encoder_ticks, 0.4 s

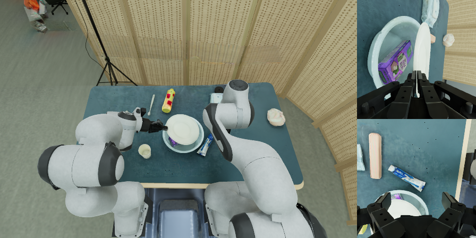R joints 1 -40 0 -154 1 113 46, 332 -240 298, -1 1 -100, -100 0 1, 85. L joints 7 -9 -11 -156 -80 123 6, 392 63 187, 12 -82 -56, 6 -55 83, 2. Camera -132 -30 1188, 50 1 -86, -1 -100 -2
2060,1598,2053,301,2059,3339,2568,85,2125,1950,1924,277,1134,3449,2118,2

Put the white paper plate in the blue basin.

2060,1598,2053,301,2059,3339,2568,85,2129,2071,1924,299,1088,3473,2227,0
